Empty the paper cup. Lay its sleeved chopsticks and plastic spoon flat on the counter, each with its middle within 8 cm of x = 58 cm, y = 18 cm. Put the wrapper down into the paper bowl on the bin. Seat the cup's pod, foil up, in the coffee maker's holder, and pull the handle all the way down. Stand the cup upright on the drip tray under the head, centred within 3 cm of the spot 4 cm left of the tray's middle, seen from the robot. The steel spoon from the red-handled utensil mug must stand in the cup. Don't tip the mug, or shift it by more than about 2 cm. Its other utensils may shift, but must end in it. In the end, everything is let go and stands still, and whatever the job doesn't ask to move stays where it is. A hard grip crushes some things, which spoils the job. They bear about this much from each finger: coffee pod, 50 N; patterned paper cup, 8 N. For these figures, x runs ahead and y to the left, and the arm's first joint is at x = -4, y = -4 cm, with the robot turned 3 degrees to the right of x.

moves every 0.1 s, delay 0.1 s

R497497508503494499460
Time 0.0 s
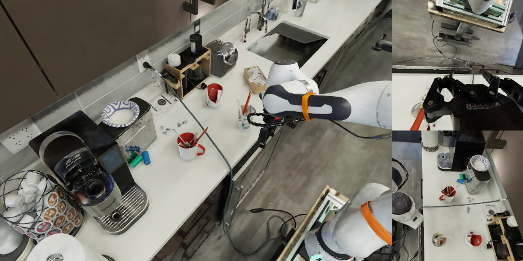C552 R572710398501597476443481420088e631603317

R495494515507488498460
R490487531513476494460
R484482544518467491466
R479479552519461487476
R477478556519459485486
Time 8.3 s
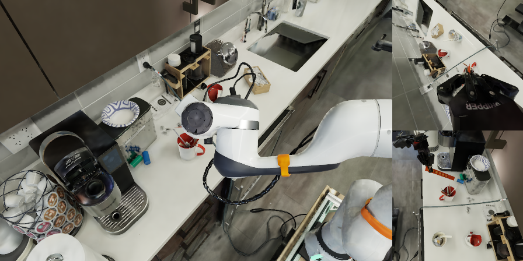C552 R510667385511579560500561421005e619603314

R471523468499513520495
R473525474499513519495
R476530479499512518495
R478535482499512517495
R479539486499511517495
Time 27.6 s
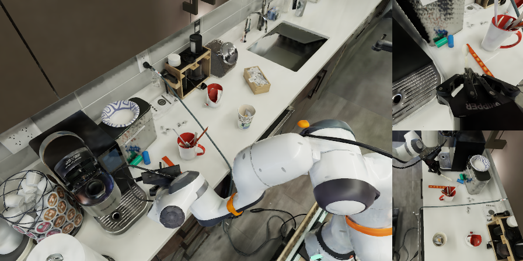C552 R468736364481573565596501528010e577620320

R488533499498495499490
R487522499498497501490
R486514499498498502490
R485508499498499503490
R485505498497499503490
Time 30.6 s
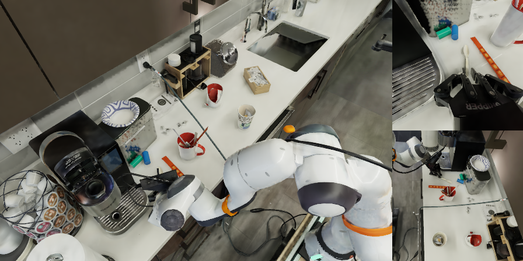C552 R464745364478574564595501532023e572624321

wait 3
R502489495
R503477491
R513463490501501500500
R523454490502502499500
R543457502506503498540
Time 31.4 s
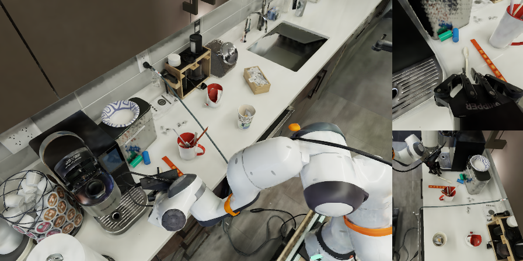C552 R465737362476573564595503532023e577620320

R558464513508503498540
R574474525511504498540
R582479535513505500540
R587482541514506501540
R588482543515506502532
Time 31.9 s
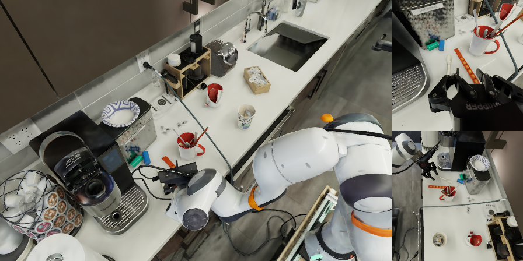C552 R488728371480565573596498528065e592611319

R587483544515505503523
R584484545515505504513
R582487547515505504500
R579489550515505504500
R576492552515504505500
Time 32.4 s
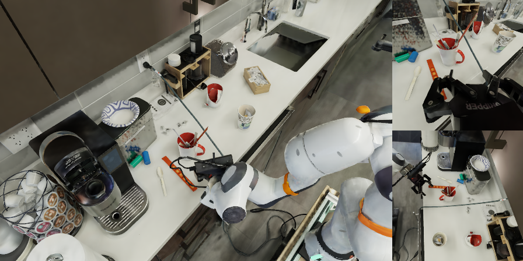C552 R519726388484551585598496521088e607605321

R573495554516504505500
R570499556516504505500
R567502558516504505500
R563504561516503505500
R560506564515503505500
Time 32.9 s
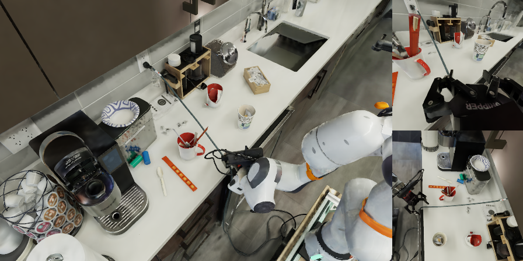C552 R547728409486534593599498516088e613605324

R550509566514503504500
R541512568513503503500
R521512565510502502500
R505512563507501502500
R492509555505500501500
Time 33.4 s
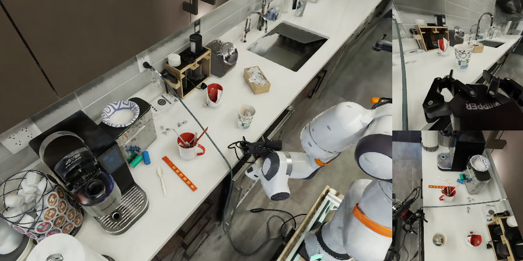C552 R565732428488523597599500512088e607607331

R487506548504499500500
R488505535503499500500
R490504525
R492502519
R493501515
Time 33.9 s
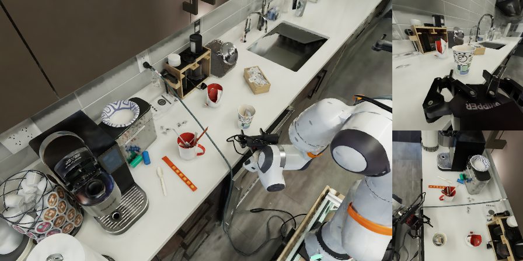C552 R564734437488520597599500512088e600611336

R493499514
R495500512
R496501509
R498502505
R499502501
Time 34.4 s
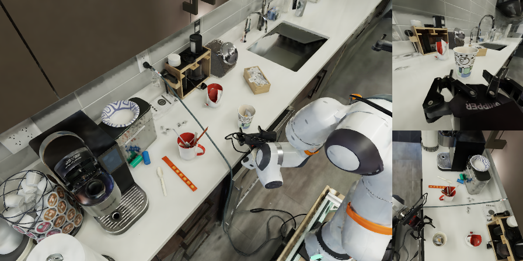C552 R562733441487519597599500513088e598612337

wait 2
R500499498
R500498498
R500498498
R500498498
R500498498
R500498498
R500498498
R500498498
R500498498
R500498498
R500498498
R500499498
R501499498
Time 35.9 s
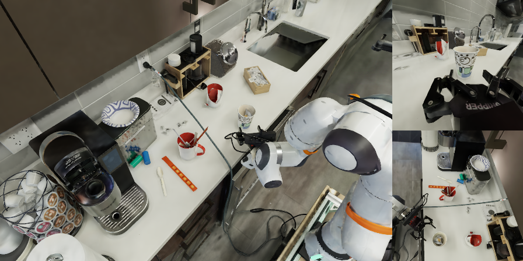C552 R562734441487519597599500513088e598612338

hold
hold
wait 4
R498502509
R497503517
R496505527
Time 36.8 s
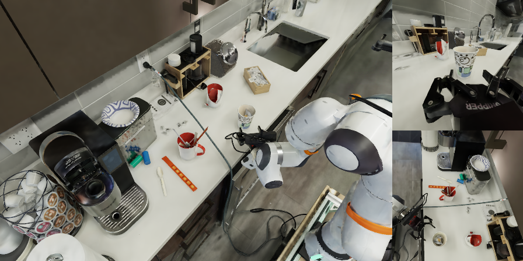C552 R562733441487519597599500513088e598612338

R496508536
R496512542
R496515544
R496517541
R496517537
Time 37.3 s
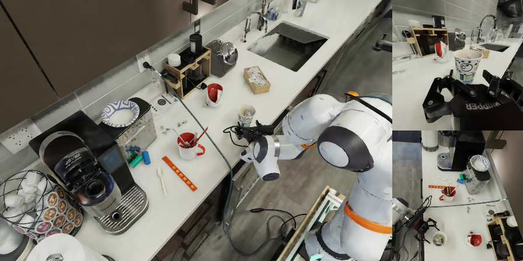C552 R560733451487518597599500513088e596614341

R497516527
R498514519
R499513513
R500511510
R500509508499500500494
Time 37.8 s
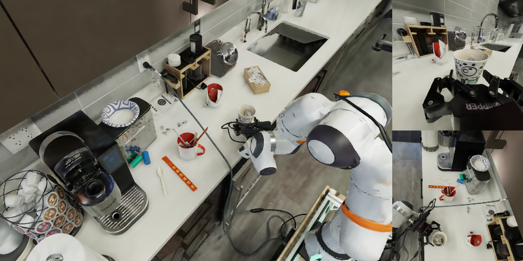C552 R559735456487519597599500513088e592617344

R500506506500500500494
R500503503
hold
hold
R500497499
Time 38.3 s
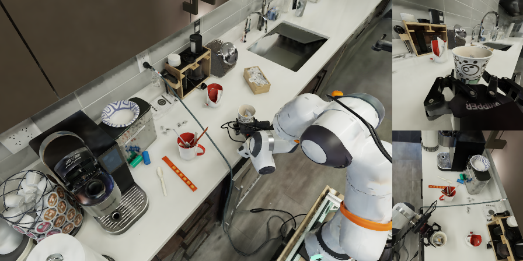C552 R559737458487519597599500513082e590619346

R500497499
R500497499
R500497499
R500497499
R500497499
R500497499
R500497499
R500497498
R501498498
R501498498
R501499498
R501500498
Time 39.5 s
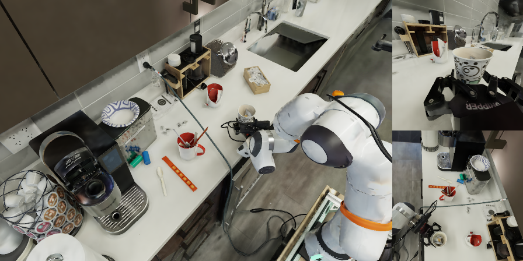C552 R559737458487519597599500513082e591619346

R501500498
R501500498
hold
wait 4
R500489500
R500478500
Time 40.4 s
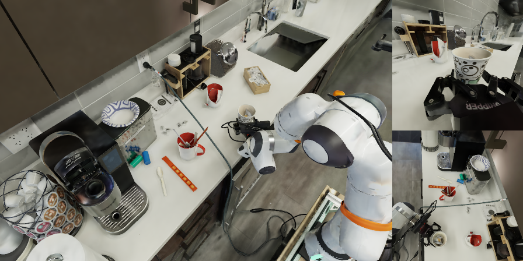C552 R559736458487519597599500513082e592617345

R500466500
R501457499
R502447498
R502438497
R501437491
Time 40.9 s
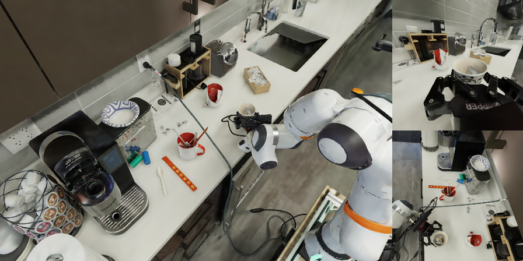C552 R559723459487517598599500513082e600613340

R500439486
R494455469497498500500
R489470455497497499500
R481485435497495499500
R474493421497494499500
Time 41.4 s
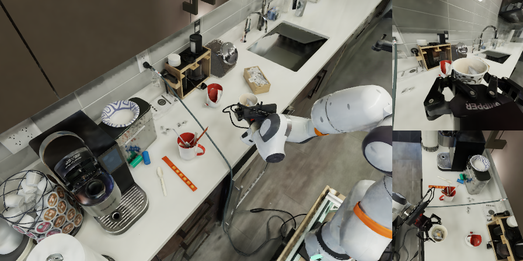C552 R555704449482518597598500518082e618605329

R470495413498493499500
R471492411500493500500
R470492413500492499500
R468492416499491499500
R462493422498488498500
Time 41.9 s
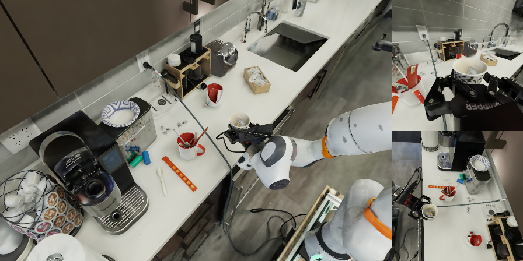C552 R542705419471521593595500530082e629603319

R457494426498486498500
R450497431497482498500
R444501433496480498500
R439504434496478498500
R435505435497477499500
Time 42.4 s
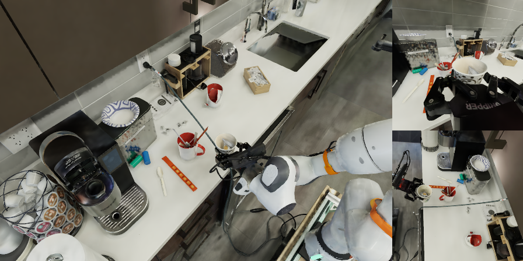C552 R523704388448524582585499553082e634603315

R430505435498476500500
R427507436498476502500
R424512436496479505500
R422517436494481507500
R419521437490486510500
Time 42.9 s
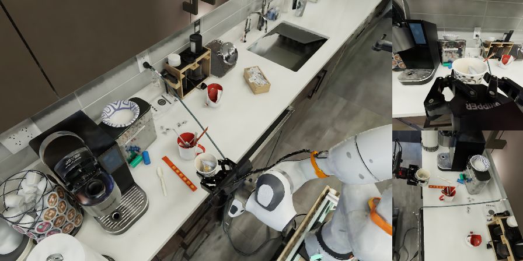C552 R501703363426521563565501576082e627603315

R417523438487489513500
R415526439482494515500
R415530440478496517500
R414533442473500517500
R415536443469503518500
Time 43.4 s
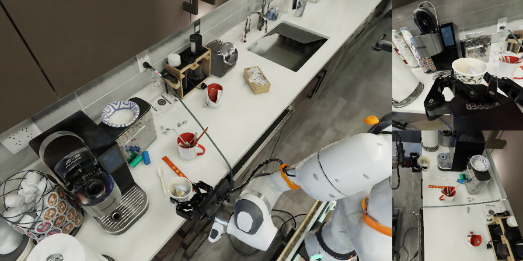C552 R479707342416517551554523581082e609605314

R417537446467505517500
R420537447466506516500
R429536455470506514500
R438533461473506512500
R452529472479506509500
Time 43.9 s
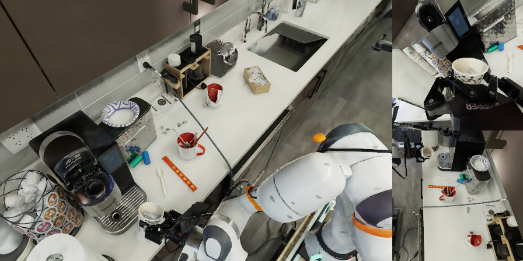C552 R453714320413517545546562564082e586613312

R462525480483506507500
R475521489488505504500
R483517494491504502500
R489515498494504501500
R492513498495504501500
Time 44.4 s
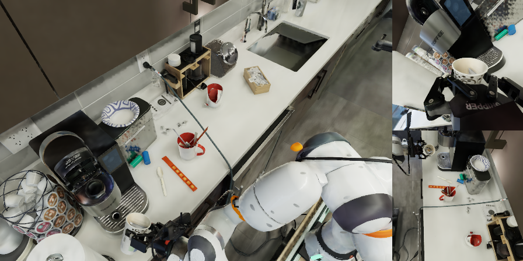C552 R445717315412518545543570556082e578619311

R494513498495503500500
R494514498495503500500
R495513498496503500500
R495510498498502500500
R497505499
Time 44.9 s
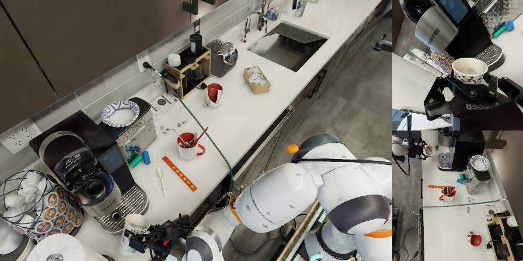C552 R444720315414519547545572553082e576620311

hold
R500498501
R501496501
R502497501
R502497500
R502498500
R502498500
R502498500
R502498500
R502498500
R502498500
R503498501
R503498501
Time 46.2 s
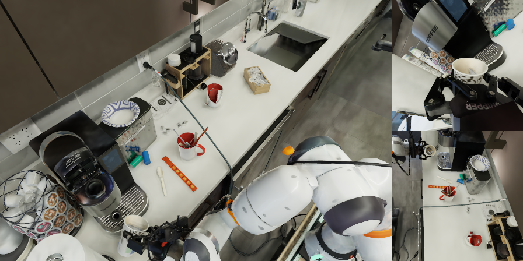C552 R443721315414519547545573552082e575621311

R503499501
R503500501
R502500501
hold
hold
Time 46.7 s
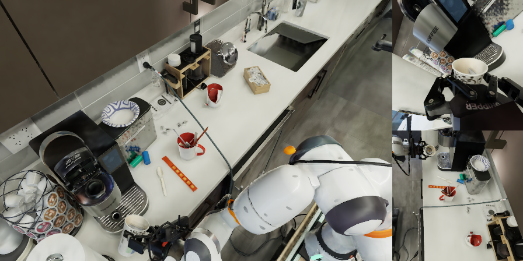C552 R443721315414519547545573552082e575621311

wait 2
R500505502494501505500
R500509503488503509500
R501515505479504516500
R500521505474504520500
R498525504471504523500
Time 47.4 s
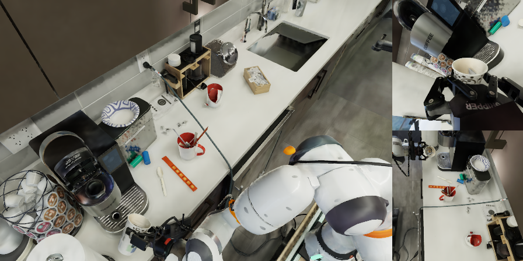C552 R445722317414516549538584538082e574622311

R497527504469503524500
R497523504471502522500
R497519503473502520500
R498514504475501518500
R498510504476501518500
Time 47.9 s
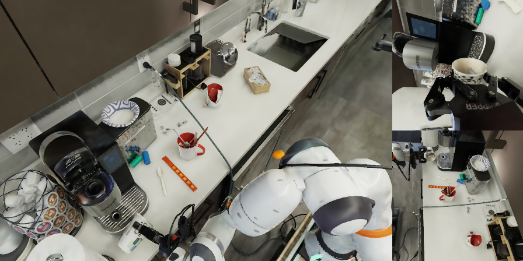C552 R446728320414511549515599505082e571625312

R498508503479500516500
R498508503481499514500
R498508501485499510500
R498508500488499508500
R497507499489499507500
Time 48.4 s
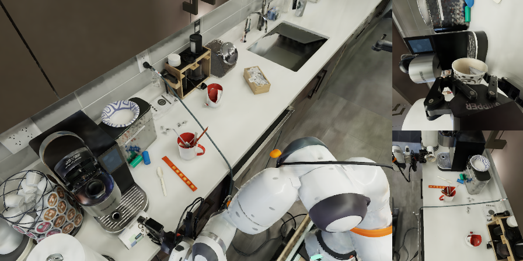C552 R448728322413508550500599484082e570626313

R497507498490498506500
R497507499490498506500
R497507500491498506500
R498507500491499506500
R498507500491499506500
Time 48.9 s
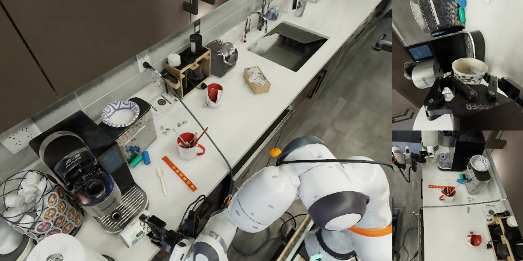C552 R448729323413508549494597475082e570626314

R498507499491498506500
R498507499491498506500
R497506499491498506500
R496506498491498505500
R492506494491498505500
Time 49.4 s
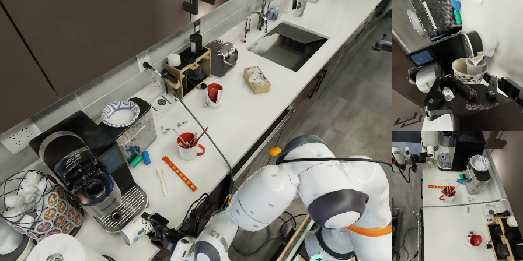C552 R449729324413507549488593465082e570626315

R488506490491498505500
R484507487492499505500
R481507486492499505500
R480508487492499504500
R480510488492500504500
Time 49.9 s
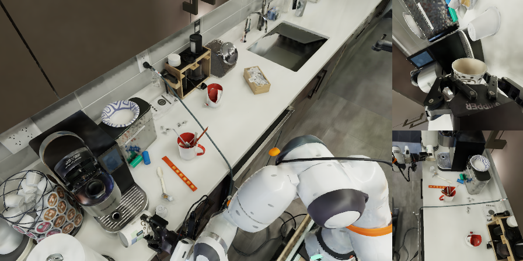C552 R447728320413507548484589458082e569626315

R483510492494500503500
R486511495495500502500
R489510498497500501500
R490510499497500501500
R491509499
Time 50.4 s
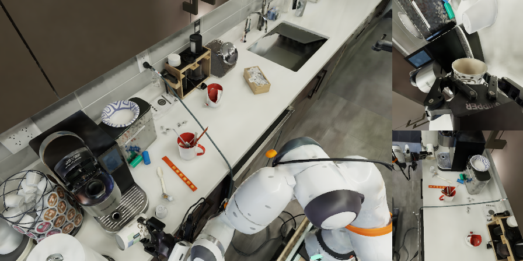C552 R445728318412507547483588455082e568628315

R491509499
R492508499
R494507499
R496503499
R498500499
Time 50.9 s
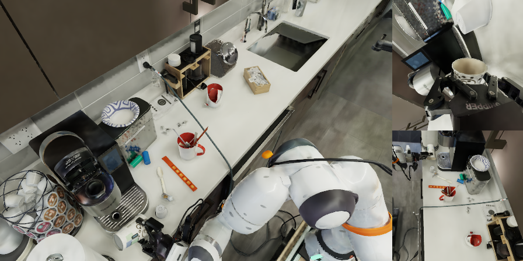C552 R443731318413508548482586453082e566629316

R499498499
R500497499
R501498499
R502498500
R502499500
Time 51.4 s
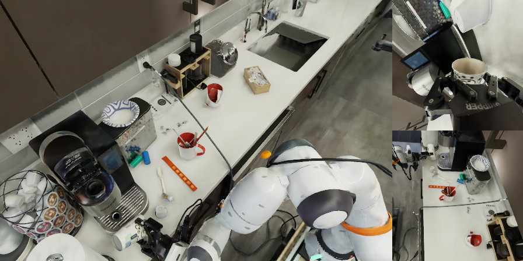C552 R443731318412507547482586453082e566630316

R502499500
R502499500
R502499500
R502499500
R502499500
R502499500
R502499500
R502499500
R502499500
R501498500
R501498500
R501498500
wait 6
R501495499508502494500
R503490498516503489500
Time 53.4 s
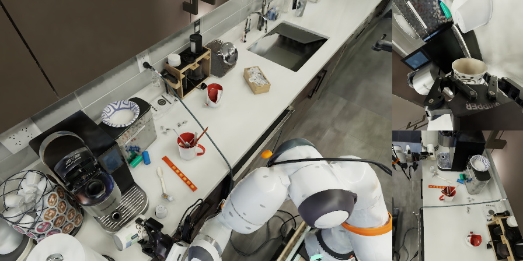C552 R443731318412507547482587453082e566629316

R505487498522504484500
R506485497524505482500
R507485497525505480500
R507486497525505479500
R507487498525504479500
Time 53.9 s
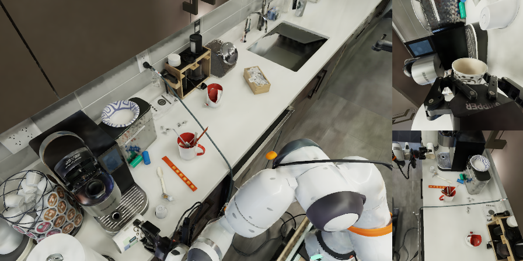C552 R444725317416508553497598481082e569627313

R507488498524504478500
R507489499524504478500
R507489499523504478500
R505489499523504477500
R504490499523504477500
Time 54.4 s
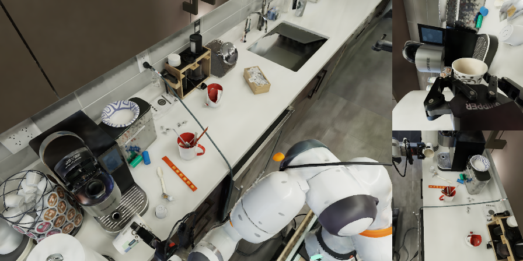C552 R447719316420509560519598510082e572624310

R502490498522504477500
R500490498522504478500
R497491498522503478500
R493492499522503478500
R491493499522503479500
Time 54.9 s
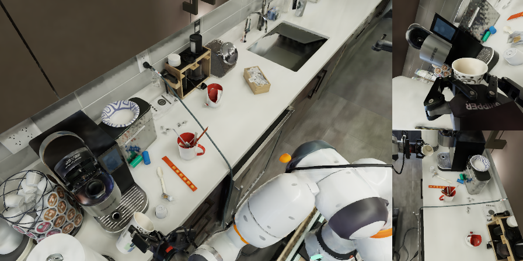C552 R448715315424511564542583536082e574622308

R490493500522504479500
R488495499522504479500
R486497499522503479500
R484500499521503479500
R482503499521503479500
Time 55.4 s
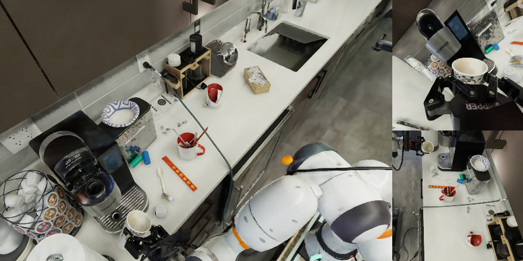C552 R446710315427509568559559555082e574622307

R481504500521504479500
R479505499521504479500
R479506499520504478500
R478506499520504478500
R472507507521504478500
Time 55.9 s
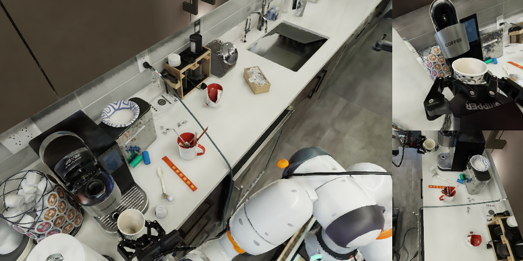C552 R442708316430508571570527566082e571625305

R465507515521504478500
R459511526515504483500
R455515534510503488500
R456517533504502492500
R458518529502501494500
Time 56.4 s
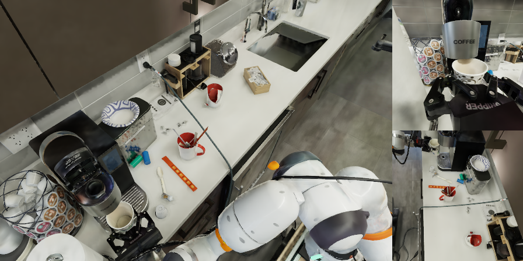C552 R434707324434505575575504566082e567629306

R462518523500500496500
R466518517500499496500
R473523509500498497500
R479528503500498497500
R483535499500499497500
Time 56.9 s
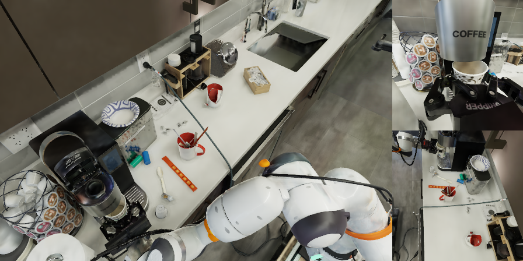C552 R426710332435505576576501565082e561635308

R485539497499499497500
R486539497
R487537498
R488529498
R488521498
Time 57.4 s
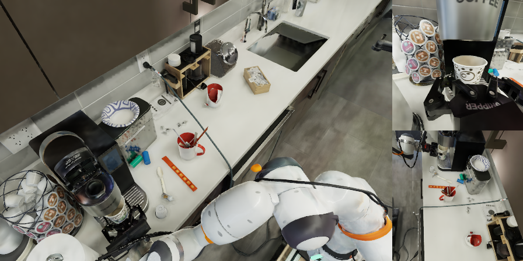C552 R425721333435507575575499566082e558640308

R489513498499499501506
R489509498499499501506
R490508498
R490509498
R491509498
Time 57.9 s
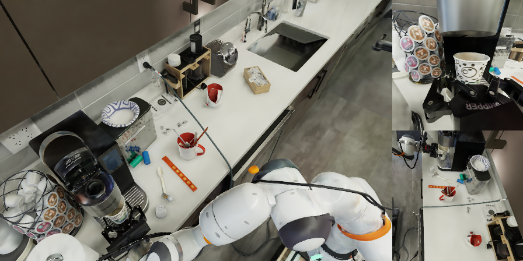C552 R423722333434507575575500566088e557642308

R493508497
R495505498
R498502499
hold
hold
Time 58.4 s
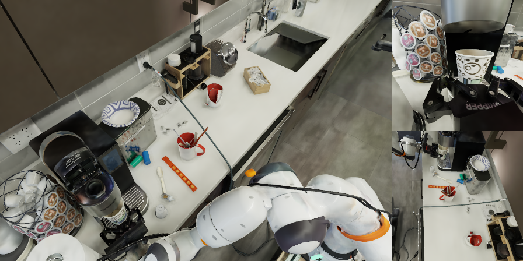C552 R421725332434507575575500566088e555645307

R501498500
R502499500
R502499500
R502499500
R502499500
R502499500
R502499500
R502499500
R502499500
R502499500
R502499500
R502499500
R502499500
R502499500
R502499500
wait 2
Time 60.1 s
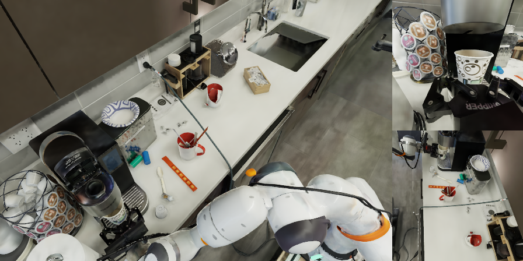C552 R422724332434507575575500566088e556644307

hold
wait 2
R507501492
R514501484
R523500474
R530498468
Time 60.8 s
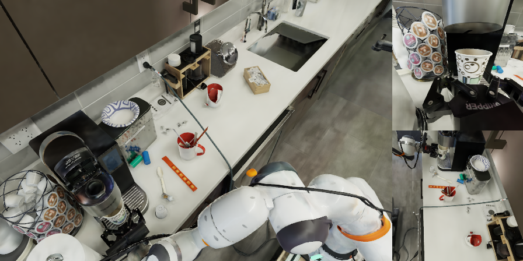C552 R423725328433508573574500568088e557642306

R539493462
R545489458501503501500
R547488461500504500500
R547487467498504500500
R543490487492504496481
